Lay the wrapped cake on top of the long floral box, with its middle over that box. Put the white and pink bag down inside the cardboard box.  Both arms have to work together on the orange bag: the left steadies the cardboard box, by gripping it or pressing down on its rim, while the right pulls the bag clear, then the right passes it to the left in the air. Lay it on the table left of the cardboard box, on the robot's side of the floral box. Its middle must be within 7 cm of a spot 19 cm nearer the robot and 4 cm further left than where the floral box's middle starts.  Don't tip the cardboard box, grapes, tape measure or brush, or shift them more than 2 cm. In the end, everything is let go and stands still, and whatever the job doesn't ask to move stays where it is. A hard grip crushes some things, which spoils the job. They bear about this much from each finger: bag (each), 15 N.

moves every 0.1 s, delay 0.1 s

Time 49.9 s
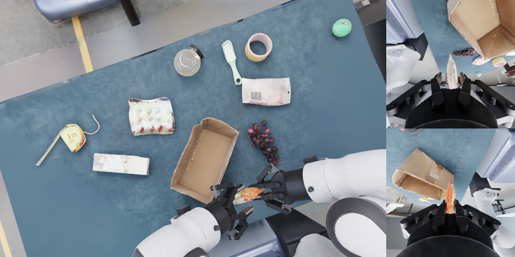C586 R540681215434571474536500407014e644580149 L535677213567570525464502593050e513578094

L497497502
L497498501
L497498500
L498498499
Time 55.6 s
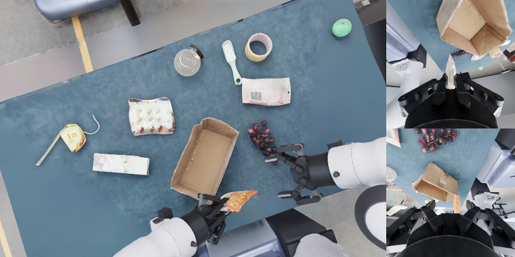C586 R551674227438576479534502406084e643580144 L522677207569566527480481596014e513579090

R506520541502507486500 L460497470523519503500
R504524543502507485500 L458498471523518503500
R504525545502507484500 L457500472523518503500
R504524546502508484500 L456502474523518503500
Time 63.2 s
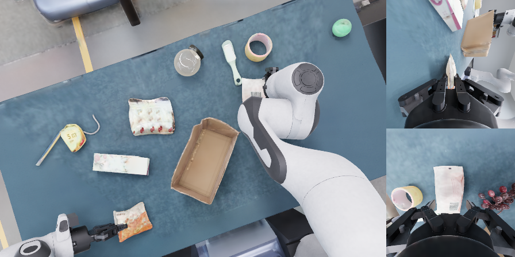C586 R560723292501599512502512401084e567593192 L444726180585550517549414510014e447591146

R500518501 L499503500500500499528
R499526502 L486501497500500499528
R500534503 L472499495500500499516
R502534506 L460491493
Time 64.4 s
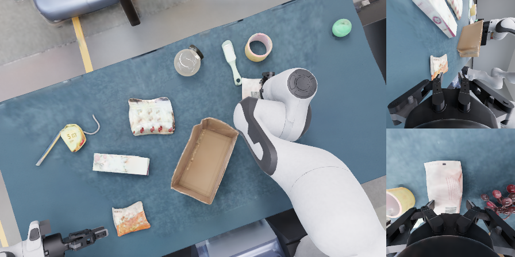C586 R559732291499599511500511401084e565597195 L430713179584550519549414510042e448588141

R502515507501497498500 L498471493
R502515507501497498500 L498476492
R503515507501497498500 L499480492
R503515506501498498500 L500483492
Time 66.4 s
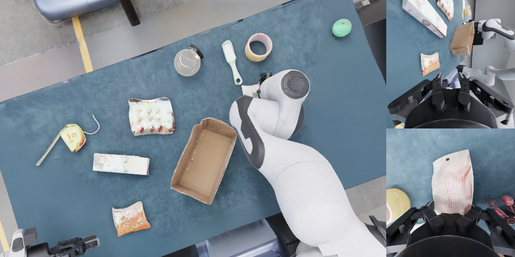C586 R560739293502599512502512401084e560603197 L430699177585549518548413510042e453582135

R498494502
R498494502
R498492502
R499491502
R498491502
R499491501
R499492501
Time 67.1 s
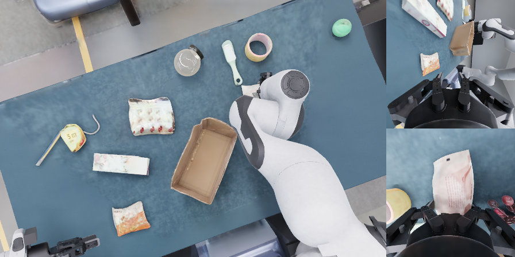C586 R560738293502599512503512401084e560603197 L430699177585549518548413510042e453582135

R499493501
R498493501
R498493501
R498493500
R499494499
R499494498
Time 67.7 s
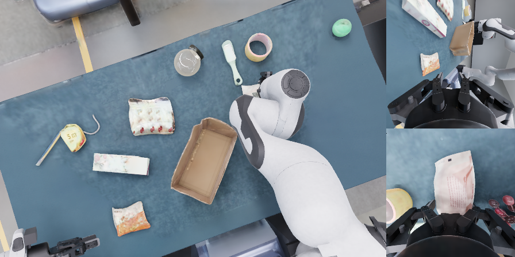C586 R560738293502599513502513401084e560603197 L430699177585549518548413510042e453582135

R498495498
R499496497
R500498496
R501500496
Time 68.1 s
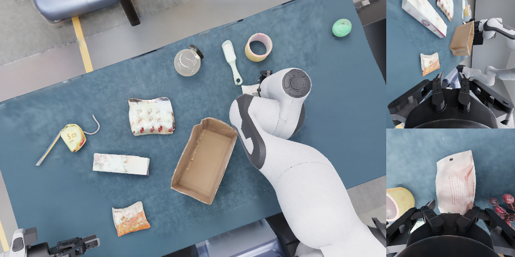C586 R560736294501599513502513401084e560602197 L430699177585549518548413510042e453582135

R502501495
R502501495
R501501496
R500500498
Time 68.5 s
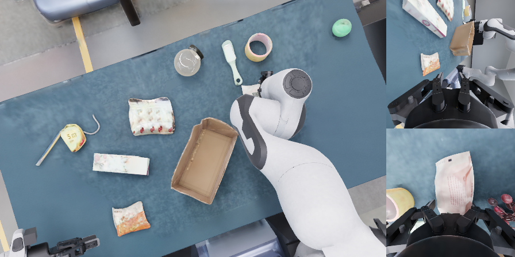C586 R560737293501599513502513401084e560602197 L430699177585550518549413510042e453582135

hold
hold
hold
hold
hold
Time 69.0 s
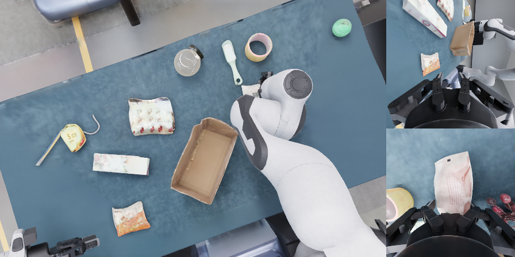C586 R560736293501599513502513401084e561601196 L429699177585550518549413510042e453582135

hold
hold
R501499501500500500468
R501497501500500500468
R501494500499500500471
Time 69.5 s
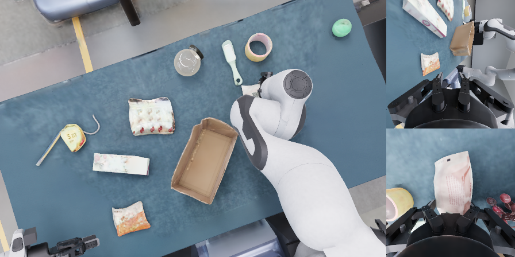C586 R560736293500599513502513401075e561601196 L429699177585550518549413510042e453582135

R500492500498499500486
R501491499493499499500
R502490500488499499500
R502489504482500499500
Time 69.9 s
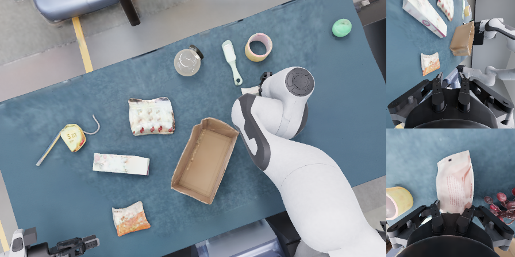C586 R560735292499600509503509400053e562600197 L429699177585550518549413510042e453582135

R501489509479501498500
R501490514476502497500
R502494517475501496500
R503501519474501494500
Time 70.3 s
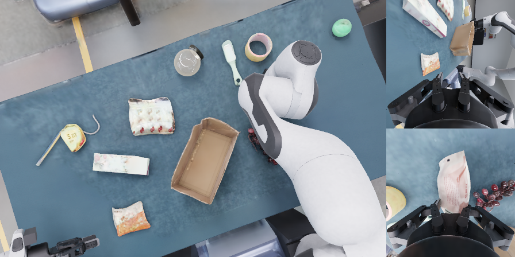C586 R559729289496599485504485401053e565601200 L429699177585550518549413510042e453582135

R503509520474500493500e492568549
R502515520474499493500e493580552
R501519520474498492500
R498521518482499493500
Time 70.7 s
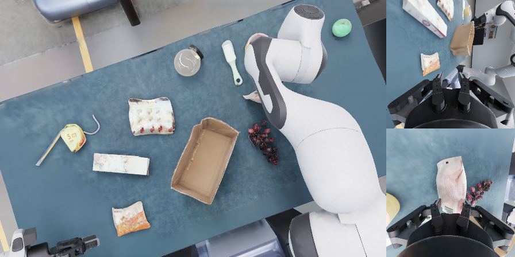C586 R561724290497591458504458409053e567611211 L429699177585550518549413510042e453582135

R495522516490499494500
R494521513496500495500
R493518510499500496500
R493516509501501497500
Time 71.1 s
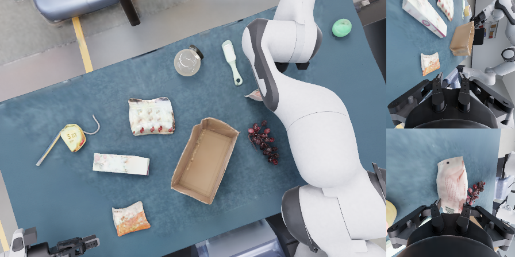C586 R562725293500584447504447416053e568623219 L430699177585550518549413510042e453582135

R494516508501501497500
R495516506
R497515505
R500512503
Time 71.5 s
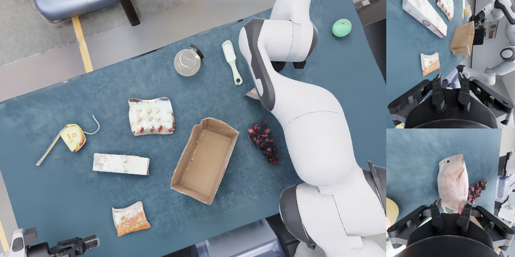C586 R560727294501585447502447415053e568625220 L430699177585550518549413510042e453582135

R502505503
R502498502
R502495501
R501495500
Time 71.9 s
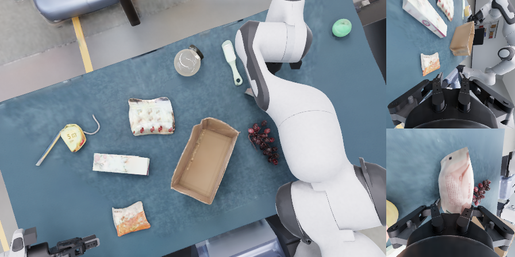C586 R560730295502585447502447415053e567629221 L430699177585550518549413510042e453582135

R500496499
R499497497
R499497497
R499497497
R499497497
R499497497
R499497497
R499497497
R499497497
R499498497
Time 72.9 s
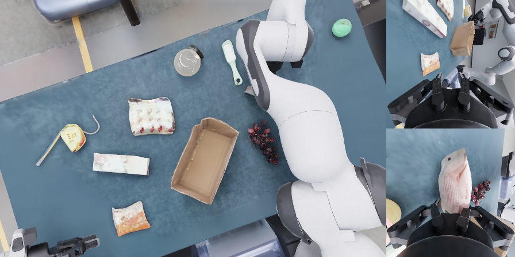C586 R560729296502585448501448415053e567628221 L430699177585550518549413510042e453582135

R500499496
R500499497
R500500497
R500500498
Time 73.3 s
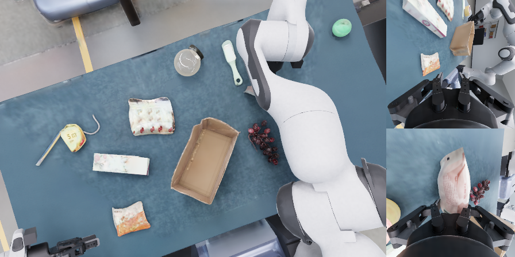C586 R560729295502585447501447415053e567628220 L430699177585550518549413510042e453582135

hold
hold
hold
hold
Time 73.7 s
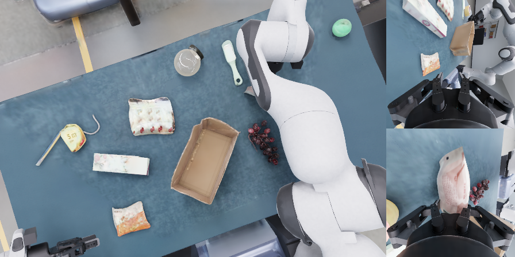C586 R560729294502585447501447415053e567627220 L430699177585550518549413510042e453582135

hold
R501500502508499500500
R501499502516499500500
R501497501523499500500
R501493497526500500500e469453450
R501490493526500501500e471453446
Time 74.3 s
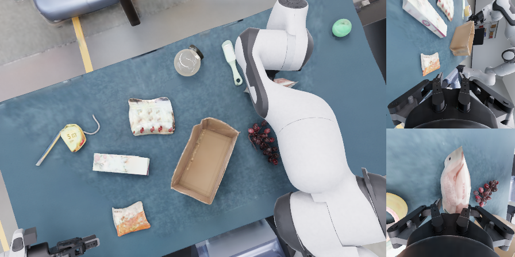C586 R560730297503592461502461408053e563621214 L430699177585550518549413510042e453582135

R502488493526500501500
R503485494527500501500
R503482496527500502500
R502485496519500502500
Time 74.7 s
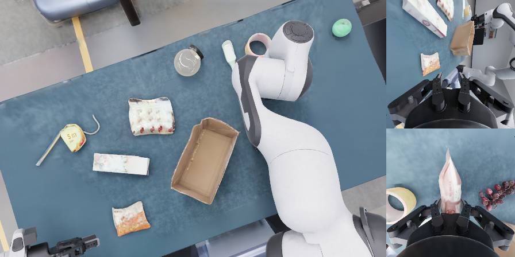C586 R559727297503599488503488401053e556609200 L430699177585550518549413510042e453582135

R502488497510500502500
R501492500504501502500
R501494507503500502500
R501495510503500502500
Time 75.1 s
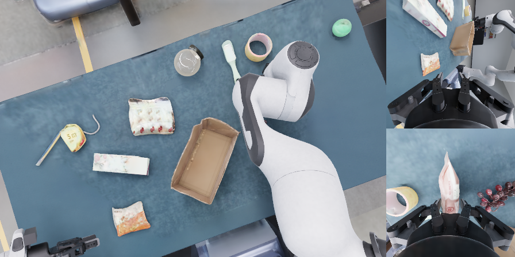C586 R560725294502600498502498400053e556603193 L430699177585550518549413510042e453582135

R499496510503500501500
R499496508
R499497506
R498498504
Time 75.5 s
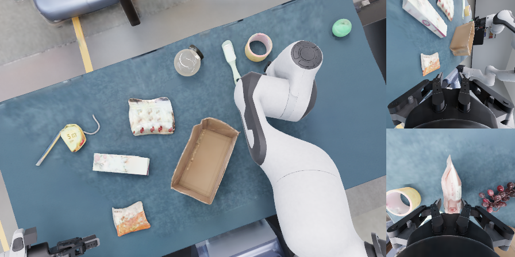C586 R561724295501600500502500400053e556603193 L430699177585550518549413510042e453582135

R497499503
R497499502
R498500502
hold
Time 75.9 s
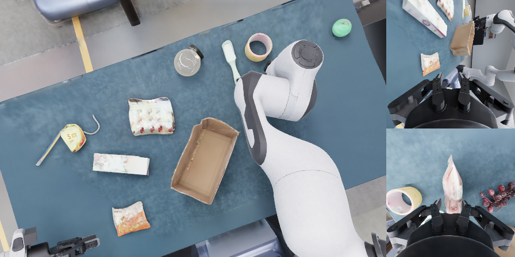C586 R560724296501600501502500400053e556603193 L430699177585550518549413510042e453582135

hold
hold
hold
R501501500500500500484
R501501500500500500484
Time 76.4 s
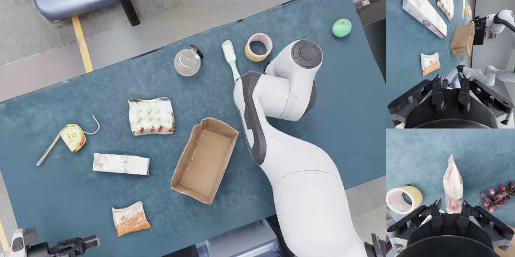C586 R560724296501600501502501400052e556603193 L430699177585550518549413510042e453582135

R501501500500500500486
hold
hold
hold
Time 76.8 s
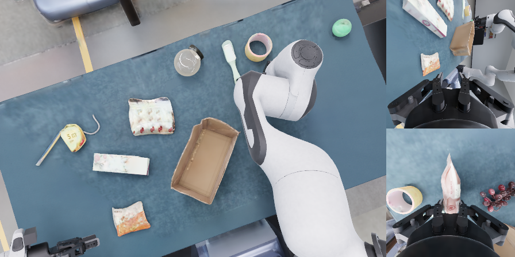C586 R560723296501600501502501400037e556603193 L430699177585550518549413510042e453582135

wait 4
R501486500
R501470500
R500455499
R498444498
R496438495
R495436493
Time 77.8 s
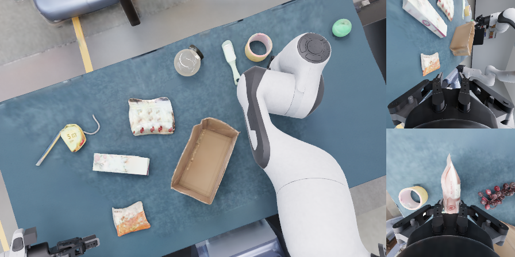C586 R561714298502600502504502400037e557600190 L430699177585550518549413510042e453582135

R496453492498502501500e516477484
R497470492498502501500e512484489
R499486492498502500500
R501495493498502498500
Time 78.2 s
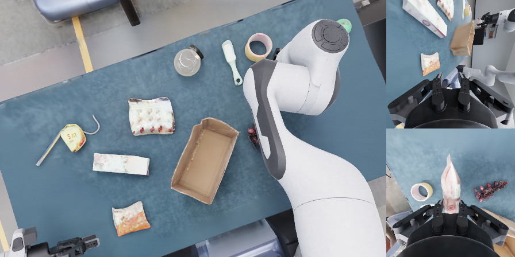C586 R559701298499600503504503400037e560595186 L430699177585550518549413510042e453582135

R501497493498502498500
R502497493498502498500
R501497494498502499500
R500496496
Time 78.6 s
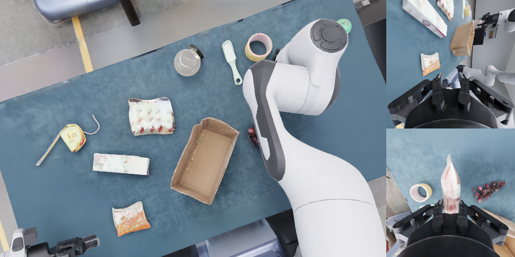C586 R560701297501600501504501400037e560595185 L430699177585550518549413510042e453582135

R499496497
R498496498
R498497499
hold
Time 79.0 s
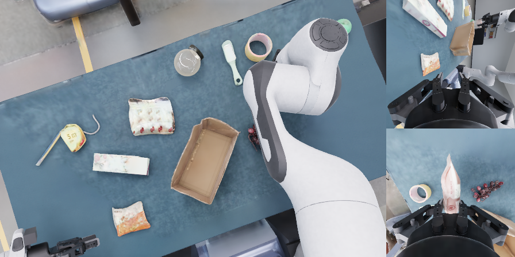C586 R560700297501600501502500400037e560594185 L430699177585550518549413510042e453582135

hold
R501503499
R502503499
R502503500
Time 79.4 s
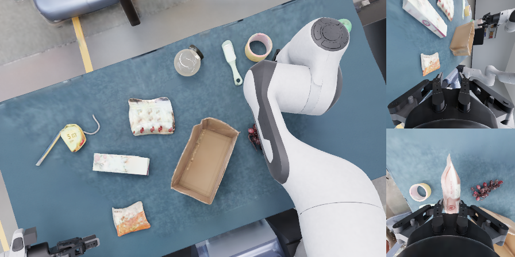C586 R559699296500600500503500400037e561593185 L430699177585550518549413510042e453582135

R502502501
R502501502
R501501502
R501500502
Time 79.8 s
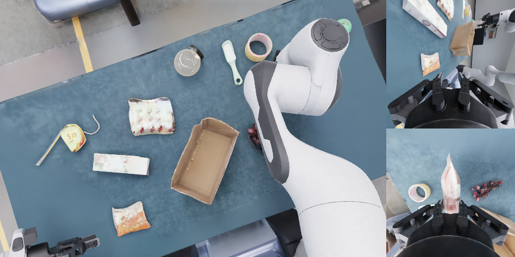C586 R560700296501600500502500400037e561593185 L430699177585550518549413510042e453582135

hold
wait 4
R500485501500495500500 L501499508502504503500
R499470501499490501500 L502497516504508505500
R498456500499485502500 L503497523506511507500
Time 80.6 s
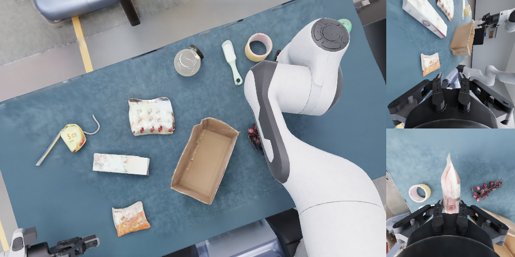C586 R560699296501600500504500400037e562593185 L429699178585550517549413509042e454582135

R497460499498487503500 L503497519505510506500
R495457493498485504500 L503497521506511507500
R492456488497483504500 L503497521507512508500
R491460486497483503500 L502497520508512509500
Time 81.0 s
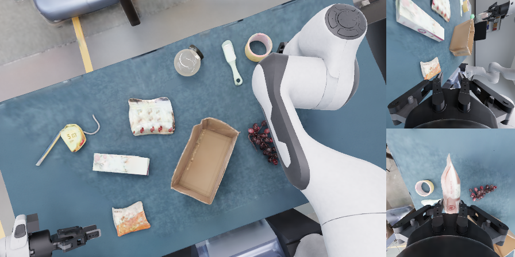C586 R560688297500600500516500401037e567589184 L430698185584554512554416500042e455582138

R483464477497481503500 L503496522508514510500
R477469470497479503500 L504494524509516510500
R477476469496481503500e513486478 L503494520508514510500
R473485462496482503500e514486477 L503493519507514510500
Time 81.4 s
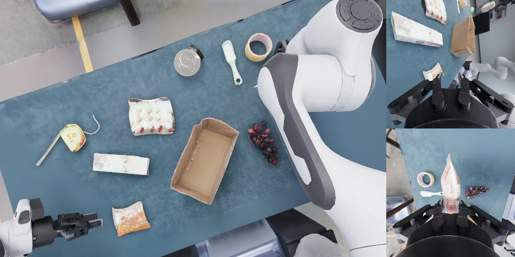C586 R556678293497600499533499405037e573584180 L431698193580559507559421487042e456582140

R474494458496482503500 L502493518507514510500
R473499454497482503500 L502493518508514510500
R480501463497486503500 L502493512506511508500
R479501463497487504500 L502493512506511508500
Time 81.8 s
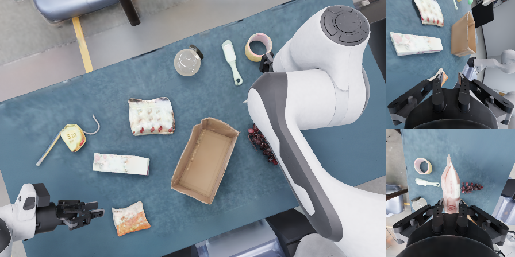C586 R548675283497600496547498412037e576580174 L432697201576564501563426475042e458582142

R478501463498486504500 L502493513507512509500
R475501460498485504500 L501492516508513510500
R479501467498488504500e526489490 L502492512506510508500
R476501465497488505500e530490493 L502492513506511508500
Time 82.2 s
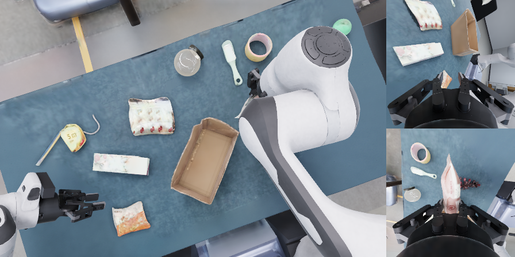C586 R541675274497600494558497418037e582577171 L432697206572569498564432465042e459582143

R477501464498487505500 L502492514506512509500
R473501461498486504500 L501492517507513510500
R476502467497490505500e554493515 L501492513506510508500
R473503463495490507500 L502492514506511508500
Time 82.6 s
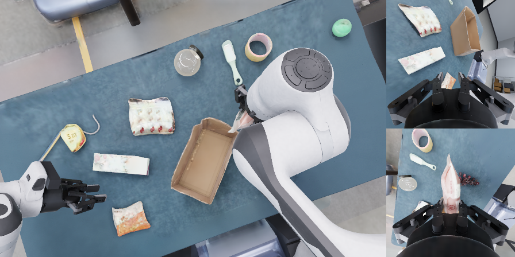C586 R535674265498600494568497427037e591575170 L433696212568573495564438455042e461582145

R474503463495489507500 L501493514507512509500
R471502460495488506500 L501494517508513510500
R476501469496491505500 L501494513506511508500
R476501469497491504500 L501494514506511508500
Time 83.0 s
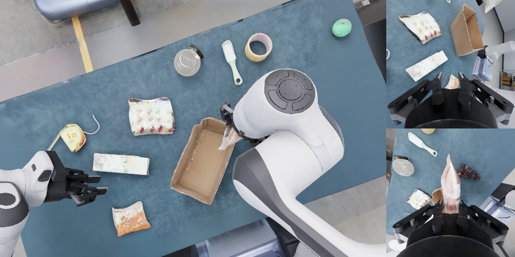C586 R527674255495599490577497436037e602574174 L434695218562578494563445445042e462582146

R477502468498490503500 L500495516506512509500
R474503463498488503500 L500496519507513510500
R479503470498490502500 L500497515506510508500
R479504468497489502500 L500498517506511508500
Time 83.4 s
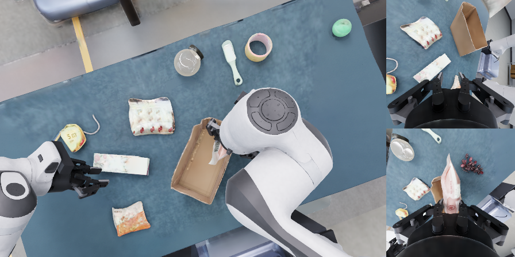C586 R520674246494599488583499445037e606574175 L435694224556582492561452437042e463582147

R478506467497488503500 L499500518507512508500
R474507463497486503500 L499502522507514509500
R475519463497486503500 L500504527508515510500
R477530466497487503500 L500507531508516511500
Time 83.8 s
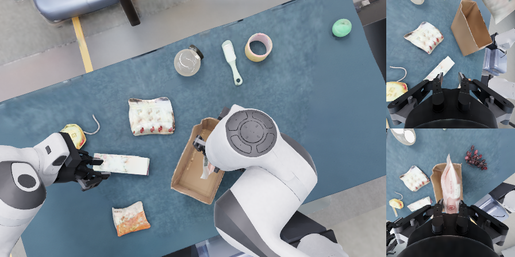C586 R513675237494599487589499454037e605574175 L436694230550586492557461428042e465583148

R483534473496490502500e475500494 L500507529507514509500
R492543485497494501500e459500481 L499510530508515509500
R497546497 L498512532508516510500
R501539505e481504508 L497509523506512508500
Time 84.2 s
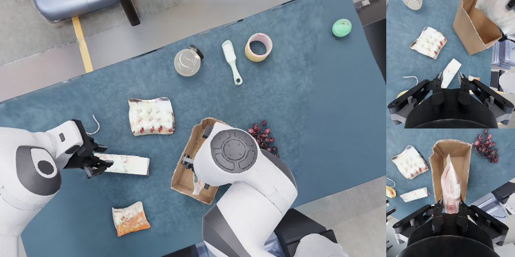C586 R507682227490597480593502463037e601574174 L437697239541591493550471418042e465584151

R506541512505500494500e492508524 L498507520505510507500
R506547512506500493500e510514551 L498510523506511507500
R502551508503500497500e527519574 L497513530508514509500
R501549506e538520585 L498514530507514509500
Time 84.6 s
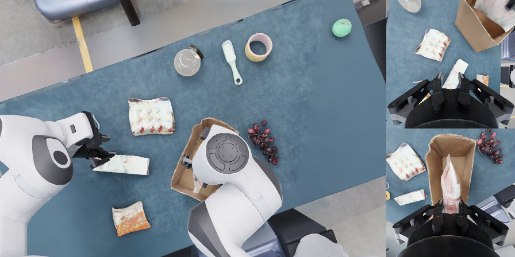C586 R508691228493598483593500464037e590574167 L437700246534594494543479412042e465586155

R502556505e543524596 L500519534508515509500
R503563503e544528603 L501521535508515509500
R504565501e544531607 L500521534508514509500
R504557499497500499500e547531606 L499520530507512508500
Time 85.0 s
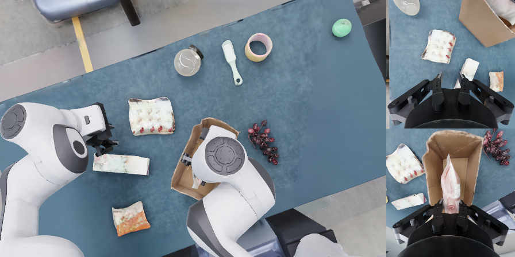C586 R507700230492599486593502464037e586576170 L438706255526597497532489406042e465589160

R501543498496500499500e553530602 L498516526506510506500
R498530497496500500500e561527599 L497512521505509505500
R496521496497499501500e567525597 L496509518504508505500e501509511
R496517497497499501500e570524596 L496506515504507504500e502507509
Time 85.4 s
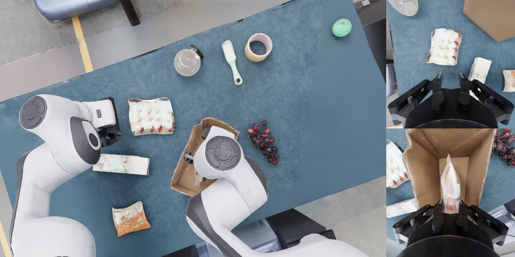C586 R509711230494599486593501463037e580578173 L439712262521598500525495403042e464593164

R497517497497499500500e571524597 L496504513503506504500
R498518497497499500500e571525598 L496503512503505504500
R498519497497500500500e570526599 L496503511503505504500
R498520497497500500500e571526599 L495503511503505504500
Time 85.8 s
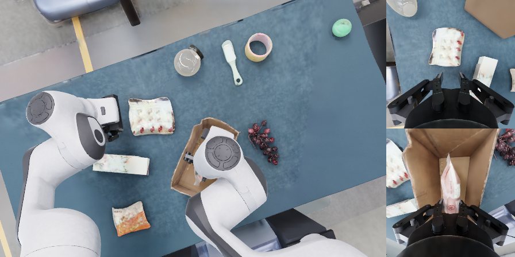C586 R508711230493599486593501463037e580579173 L440715265519598501521497402042e465595167

R498520497497500500500e571526600 L495503509503504504500
R498519497497499500500e572526599 L495501507502504504500
R498517496497499500500e573525599 L494499505502503503500
R497516496497499500500e574525598 L494497504501503503500
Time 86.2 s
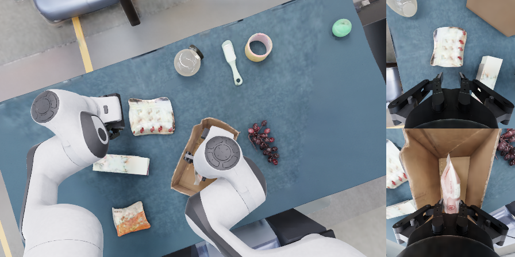C586 R509712230493599486593501463037e579579174 L440716267518598502519499402042e465596168

R497515496497499500500e574525598 L494496503501502503500
R497515497497499501500e574525598 L494496503501502503500
R498514498e575524598 L496497503
R499510500e577523597 L498498501
